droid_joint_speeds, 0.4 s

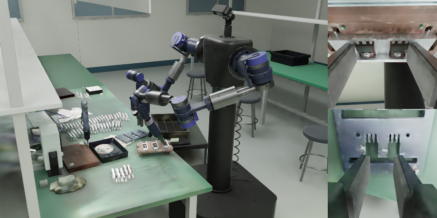R joints 122 -82 -96 -98 15 127 3, 398 -249 72, 1 0 -100, 38 -92 0, 20. L joints 20 96 -4 -50 -99 95 -61, 338 20 61, -52 8 -85, -16 -99 0, 46. Camera 936 1678 903, -32 -88 -34, -94 34 0

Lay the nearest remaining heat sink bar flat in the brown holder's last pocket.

[0.00, 0.00, 0.00, 0.00, 0.00, 0.00, 0.00, 0.79, 0.01, 0.03, 0.00, 0.09, -0.02, 0.02, 0.08, 0.70]
